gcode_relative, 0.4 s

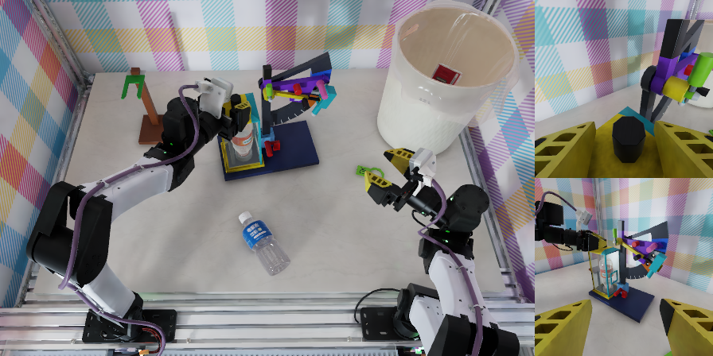R 269 -232 242, 69 72 4, 72 -70 0, 62. L 450 70 240, 82 -54 -17, -55 -83 1, 53. Camera -166 -6 948, 50 1 -87, -1 -100 -1

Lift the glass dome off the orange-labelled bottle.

T1 G91 G1 X0.0 Y0.0 Z0.0 A0.0 B0.0 C0.0 S62.8
T2 G91 G1 X-1.0 Y0.0 Z-1.8 A0.4 B0.6 C-0.5 S11.3
